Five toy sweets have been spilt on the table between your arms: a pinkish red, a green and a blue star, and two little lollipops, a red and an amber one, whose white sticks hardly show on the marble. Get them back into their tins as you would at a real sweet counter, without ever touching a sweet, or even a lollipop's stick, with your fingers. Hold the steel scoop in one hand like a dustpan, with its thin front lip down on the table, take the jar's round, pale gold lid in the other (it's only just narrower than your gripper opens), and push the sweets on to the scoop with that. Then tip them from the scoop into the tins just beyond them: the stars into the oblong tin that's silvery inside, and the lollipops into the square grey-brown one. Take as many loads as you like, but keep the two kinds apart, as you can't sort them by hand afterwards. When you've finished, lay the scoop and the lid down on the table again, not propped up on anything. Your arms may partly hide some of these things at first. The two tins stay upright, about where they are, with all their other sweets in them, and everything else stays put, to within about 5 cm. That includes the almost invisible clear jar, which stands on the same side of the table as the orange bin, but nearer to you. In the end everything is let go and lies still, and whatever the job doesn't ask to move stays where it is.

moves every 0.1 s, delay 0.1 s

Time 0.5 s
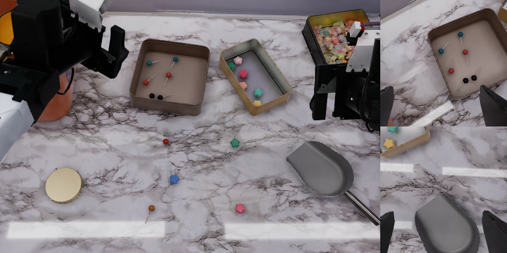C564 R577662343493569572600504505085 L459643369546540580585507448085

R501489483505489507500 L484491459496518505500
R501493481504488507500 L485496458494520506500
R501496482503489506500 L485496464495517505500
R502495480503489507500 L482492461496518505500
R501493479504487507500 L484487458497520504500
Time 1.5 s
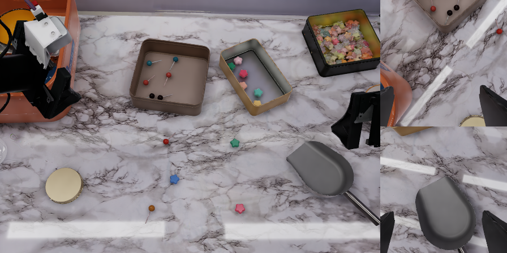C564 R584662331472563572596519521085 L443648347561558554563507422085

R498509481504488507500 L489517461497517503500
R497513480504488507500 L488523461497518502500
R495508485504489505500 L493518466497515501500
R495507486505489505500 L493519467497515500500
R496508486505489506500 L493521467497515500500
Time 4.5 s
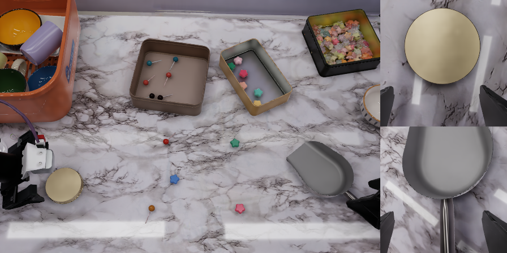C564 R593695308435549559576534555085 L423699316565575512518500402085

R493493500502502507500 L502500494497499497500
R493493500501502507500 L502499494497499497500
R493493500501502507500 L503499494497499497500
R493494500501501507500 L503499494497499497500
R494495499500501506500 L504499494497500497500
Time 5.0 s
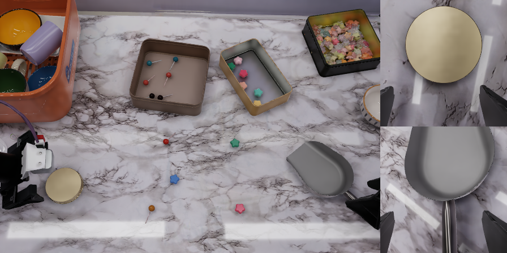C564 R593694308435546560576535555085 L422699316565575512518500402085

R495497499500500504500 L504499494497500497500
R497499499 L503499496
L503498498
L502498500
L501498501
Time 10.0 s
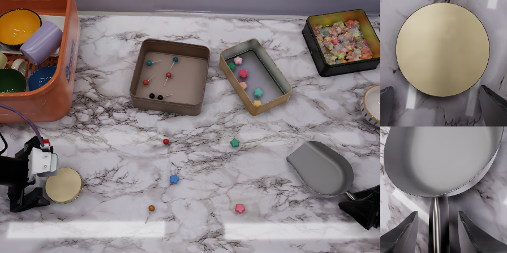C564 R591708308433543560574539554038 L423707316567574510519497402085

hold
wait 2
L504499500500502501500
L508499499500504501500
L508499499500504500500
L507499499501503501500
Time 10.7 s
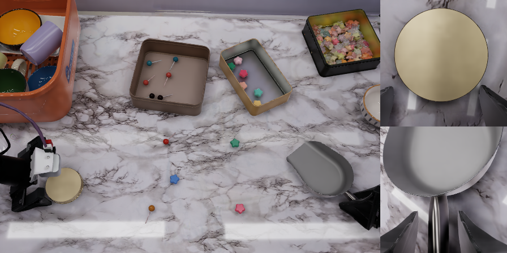C564 R591708308433544560575538554038 L426707316567574508515497401085

L506499500501503501500
L508499500501504501500
L505498502501503501500
L504498502
L503498502501502501500
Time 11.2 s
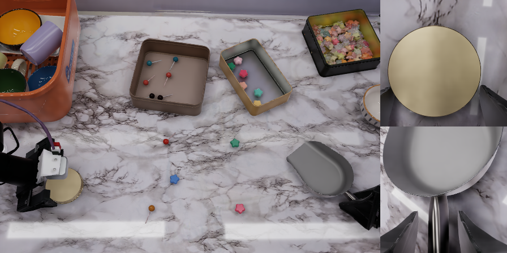C564 R591708308433544560575538554038 L428707315568574505511497401085

R500500501500500500462 L502498502501501501460
R500500500500500500462 L501499502501501501460
R499499501501500501474 L499498502501500501460
R498498501501501502486 L498498502501500501460
R498498501501501502486 L498499502501499501460
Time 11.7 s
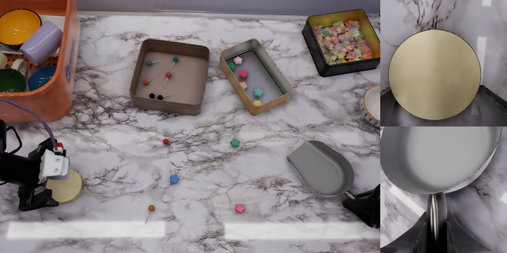C564 R592709307434545560575537554015 L429707315568574504509497400082

R498498501501501502486 L498499502
R498498501 L498499502
R498498501 L498499502
R498498501 L498500502
R498498501 L498500502
R498498501 L499500501
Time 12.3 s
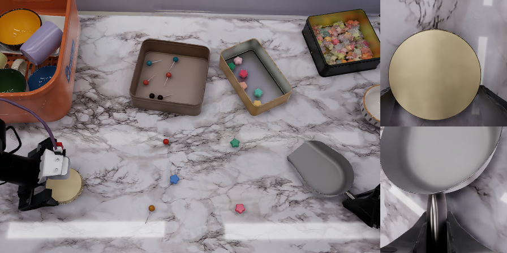C564 R592709307434545560575537554015 L429707315567574504510497401082

R498498501
R498498500
R498498500
R497498500
R497498500
R498498500
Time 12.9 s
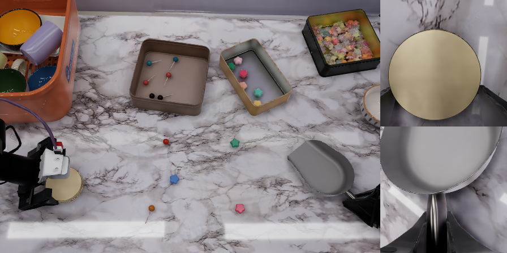C564 R592709308434545560575537554015 L429707316567574505510498401082

R499498500
R499498500
R498498500
R498498500
R498498500
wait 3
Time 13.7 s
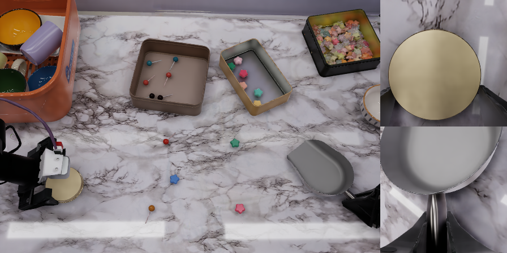C564 R591708308434544561575538554015 L429707316567574505510498401082

hold
hold
hold
hold
R497495500503499502490 L499488500
R492490500505499504490 L500475500
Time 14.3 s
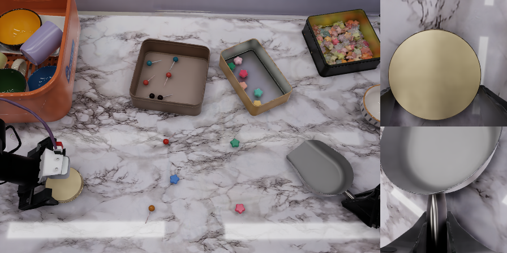C564 R591708308434544561575538554015 L429707316567574505510498401082

R489479497505497504490 L503460499500502500490
R486470494504496503490 L506450500500504500490
R477467489503493502490 L512457498498506499490
R470469487502491501490 L518468493496507499490
R469476488501490501490 L518481491495507498490
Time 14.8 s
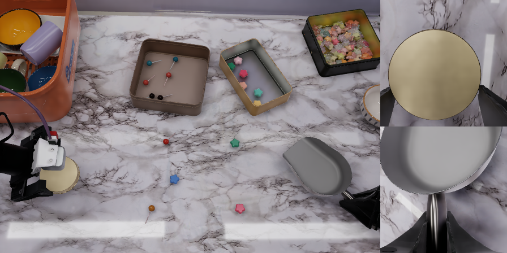C564 R585699305430539560571538559015 L431693317567574505506501400082

R462486485500489502490 L518488492496507499490
R458493483498489502490 L517491496498506499490
R456497483498489502490 L517493498499507500490
R456498484499489501490 L518493500499506500490
R458499487499490501490 L517494500499506500490
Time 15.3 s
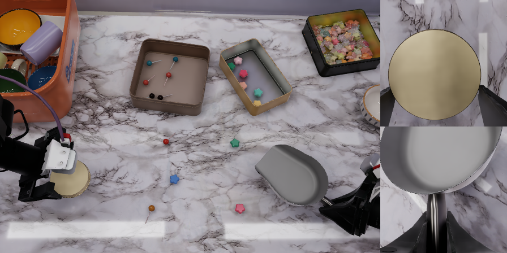C564 R567694298420538546559538571015 L439691314567574495495498400082

R460501489499491501490 L517494501499506500490
R460501491499491501490 L518494503500507499490
R460501493500492501490 L520494504500507499490
R468501498500495501490 L518495504500506499490
R468500500500496501490 L520496504500507499490
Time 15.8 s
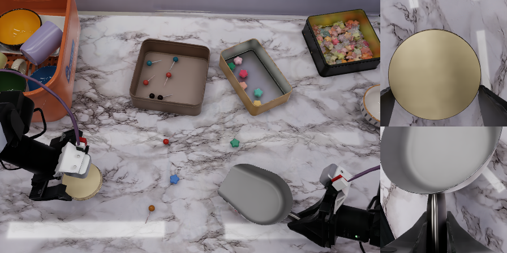C564 R549695290414538533547539579015 L446691312566574488485497401082

R467499503500496500490 L522497505500508499490
R475500506 L518497507500506499490
R474502508500498498490 L520498508500507499490
R473505512501500497490 L522499508500507499490
R466511510502498496490 L527502508500509499490
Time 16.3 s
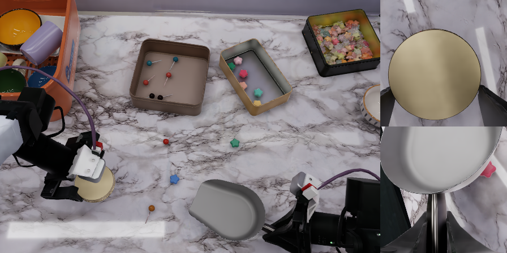C564 R537695286409537521537543582015 L452690312564574482476497403082

R462513510504498495490 L530504508500510499490
R465515518506501494490 L529515507500509499490
R469515523507503494490 L526522507500508499490
R475512528509506495490 L521523507500506499490
R482509530510507494490 L516524504500505499490
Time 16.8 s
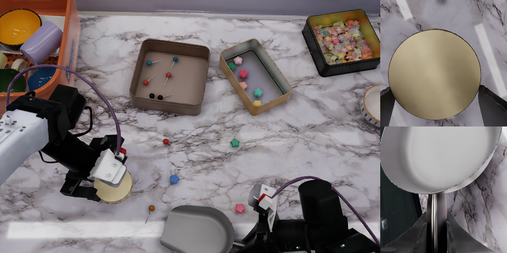C564 R525704279410544504528549583015 L462694312561575474463498407082

R485504531511507494490 L512524501499504499490
R487502530511507494490 L511522499499504499490
R488500530510506494490 L510520499499503499490
R490498531510507494490 L509517500
R493499530509508494490 L508516499499502499490
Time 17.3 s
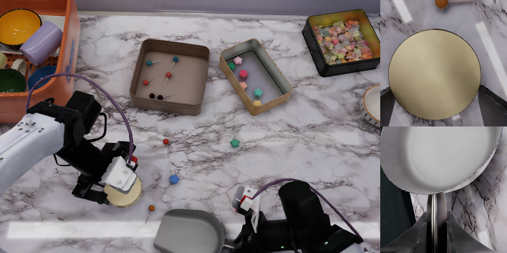C564 R521707280413550504530546584015 L465700311560575472458499409082

R495500528508508494490 L507515499
R496501526507507494490 L507515498498502500490
R496501525507507494490 L507515498498502500490
R497501524507507494490 L506512499498502500490
R497501523507507495508 L504510499
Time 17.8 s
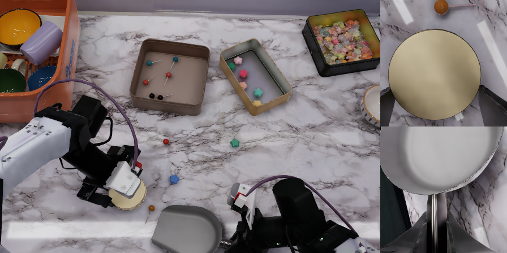C564 R521707281415552504531544584015 L467703310560575470456500410082

R498500524507507496500 L502508499
R498500524507507496500 L501507499
R497499522507506497500 L501507499
R498498518506505498500 L501507499
R498498513505504499500 L501506499
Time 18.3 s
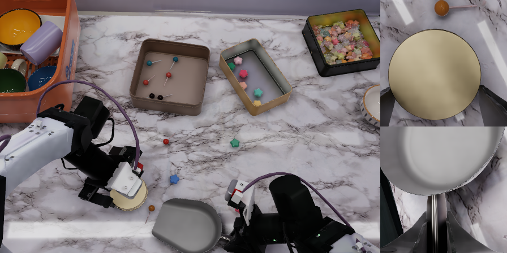C564 R521708284417555509536541584015 L467704310559575470456499410082

R498497509504502500500 L501504499
R498498505503501501500
R498498502
R499498500
R499499498
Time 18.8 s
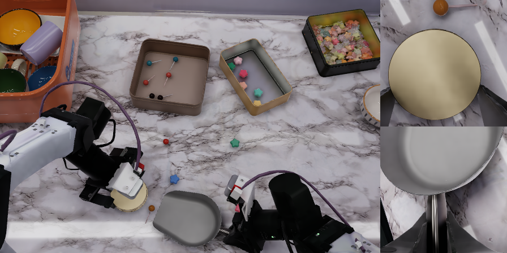C564 R520707287418555514539537584015 L467705310559575469456498410082

R500500497
R500500497
R500500497
R500500497
R500500497
R500500497
R500500497
R500500497
R500500497
R500500498
R501501498
hold
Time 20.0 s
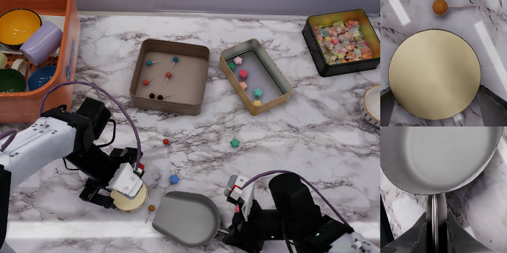C564 R520707287417555513538538584015 L467705310559575469456498410082

hold
hold
hold
R501501499
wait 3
R500501499 L503500498500502500490
R499501497499499500500 L507500495500503500490
R499502497 L511500491500506500490
R499501497 L513500489500507500490
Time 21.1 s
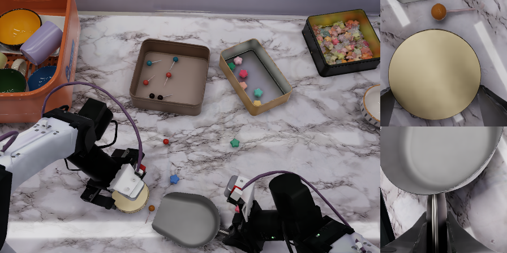C564 R520707286417554513538538585015 L469705309558574467453498412082

R499501497499499500500 L514500488500508500490
R498501497 L514500488500508500490
R498500497500498500500 L514500487500508500490
R498500497 L513500487500507500490
R498500498500499500490 L511500488500506500490
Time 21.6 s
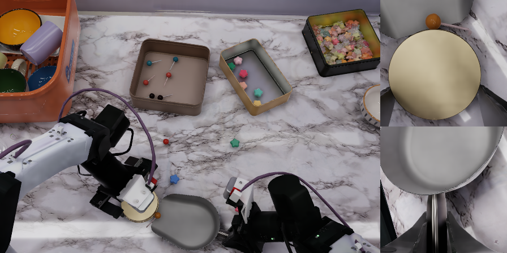C564 R520707286417555511537538585015 L475705303554574461443498418082

R498500498 L509500490500506500490
L496494499500503500490
L484489507
R500500500501500503490 L476477513
R501499500502500506490 L473465519501499500490
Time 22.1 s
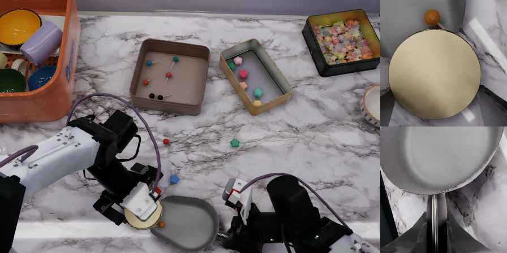C564 R519707284417554510535538585015 L473703302553573457440497420082

R501499500502500506490 L480467516
R501488506503500511490 L487464515501498501490
R502477513505500515490 L491462514500495501490
R502465523507500519490 L493467524501489502490
R501456529509499521490 L494476533501484501490
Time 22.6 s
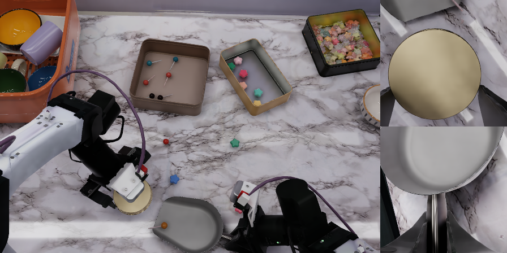C564 R522706286412546513534541584015 L471693309555573460443499418082

R498460526509497518490 L494486527499484502490
R498465533510497517490 L495491533499480501490
R498468541510496516490 L497494542499477501490
R498475537509497513490 L498496538500481500490
R500479541509497509490 L500496545501479500490
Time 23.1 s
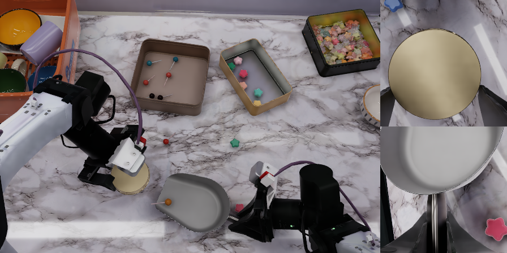C564 R524698297406530516529544585015 L469691320562574472463496407082

R500481542509497507490 L501495549502477500490
R500484536508497505490 L501494542502481500490
R504488541507498503490 L500494548503479499490
R505490541507498502490 L499494551502477500490
R504491534506498502490 L499494544502481500490
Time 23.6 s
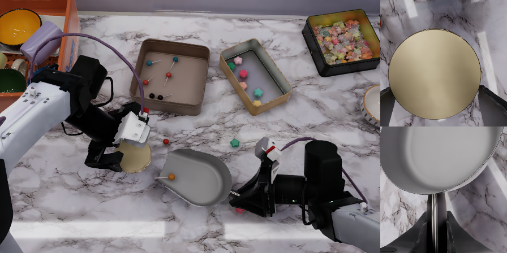C564 R524695308405525516526542587015 L470691331565574484482494402082

R507498537503498496490 L499496548503479500490
R508504535499498491490 L499499548503478500490
R508514538497498487490 L500509547504479500490
R509524533496499485490 L500516545505482501490
R510532520495500485490 L499518538505486502490
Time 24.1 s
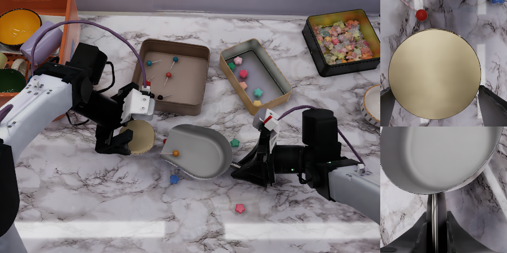C564 R525696322407532515528539588015 L472694342568573496502493400082

R509530512494500485490 L499520529505490502490
R506522510496500486490 L499520521504493503490
R504514511498500488490 L500519516504495503490
R503511510499500490490 L500516514504496503490
R501510506499500492490 L499513513505497503490
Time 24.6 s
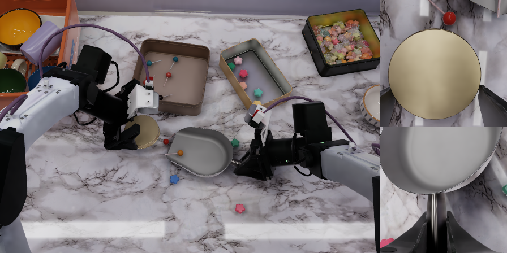C564 R528704325413546514535540585015 L473700347569573501509493401082

R501508506499500493490 L500511511505498503490
R500506506500499494490 L501511510505499503490
R500504507500499494490 L501512509504499504490
R499504507500499495490 L501512508504499504490
R500503507500499496490 L499510508504499504490
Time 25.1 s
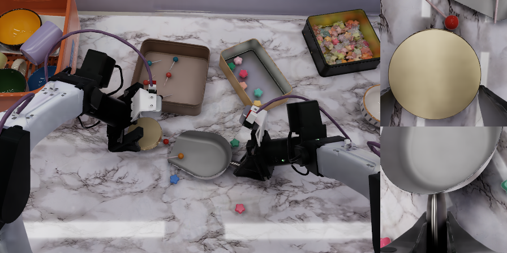C564 R528706325416552513537540584015 L475703346569572501507494400082

R500503506500499497508 L497507509504498503490
R500502506 L496505510504498503490
R500502506 L496504511504498503490
R501502505 L495504510503498503490
R501503502 L495504510503498503490
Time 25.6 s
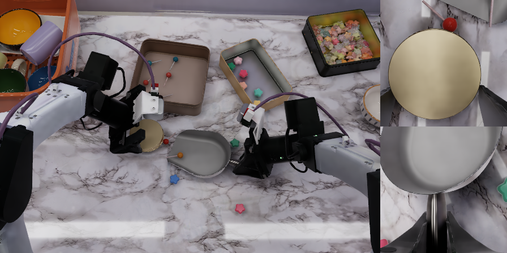C564 R528706327416553512537539584015 L475705346569573501507494400082

R502503500 L496503509503498503490
R501503499 L497501508503498502490
R501502499 L499499506502499501490
L499498504
L500498502
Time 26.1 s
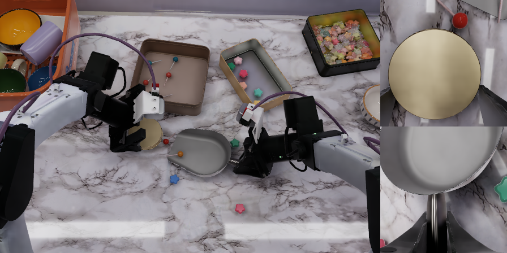C564 R528707326417554512537539584015 L474706348567574503508497400082

L501498501
L501498501
L501498501
L501498501
L501498501
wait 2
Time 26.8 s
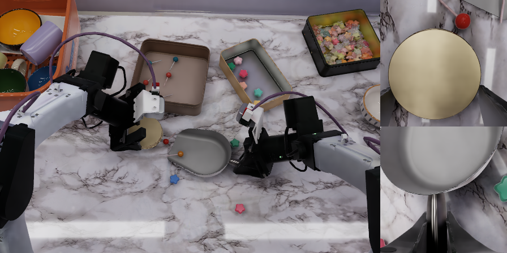C564 R528707326417554512538539584015 L475705349567574504508498400082

L500500498
L500500498
L500500498
L500500498
hold
hold
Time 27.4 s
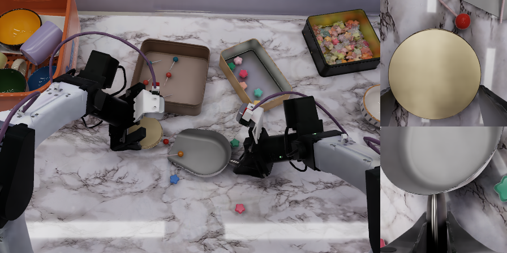C564 R528707326417554512538539584015 L475705348567574504509497400082

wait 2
R499500499 L504500498
R497499498 L507500496500502500490
R497500498 L512500493500503500490
R497500498500499500500 L515500491501504500490
R497500498 L517500490501505500490
R498500498 L517500489501505500490
R498500497 L516500490501505500490
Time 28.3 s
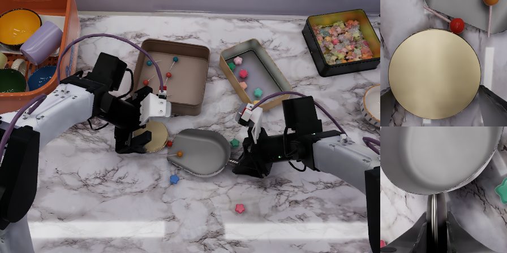C564 R527707326417554512537539584015 L479705346567574500504497400082

R497500497 L516500490501505500490
R498500497500499500490 L514500490501505500490
R499500498 L512500491501504500490
L498495499
L486490506
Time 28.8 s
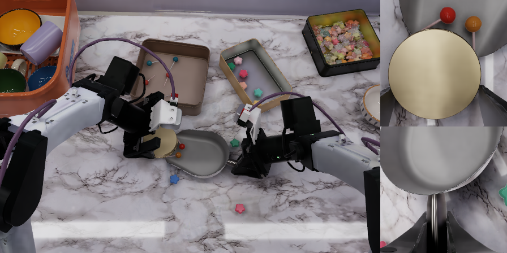C564 R527707326417554511537539585015 L484705342567574496498497400082

R500499499501500503490 L475479503501502500490
R501499498502500505490 L469469500501503500490
R501499498502500506490 L474470494501504499490
R501493498502499509490 L482465479501506498490
R501486498502499511490 L490461468503508497490
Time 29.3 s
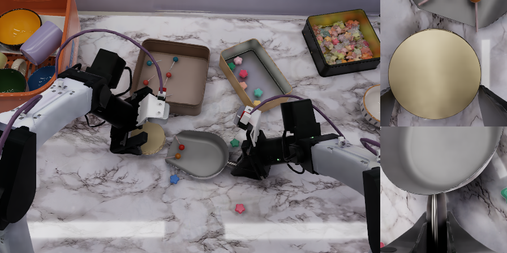C564 R527708325416553511536538585015 L475701343565576494497494400082

R501481499503499514490 L492458460503509497490
R500481500503499513490 L493470465502507497490
R497473503505500515490 L490483460500507498490
R495465506507501516490 L487495455499508498490
R495460507508502517490 L483500450498509499490
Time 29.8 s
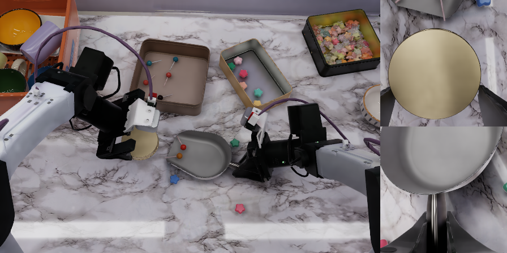C564 R527706325412545513534542584015 L472691332565575491490497401082

R493451514509506517490 L480496450500510498490
R490446521510509517490 L478493453502510497490
R492454519508508514490 L482495464502507497490
R489454524508511512490 L486496471500506498490
R488454528507514509490 L491497479500505498490
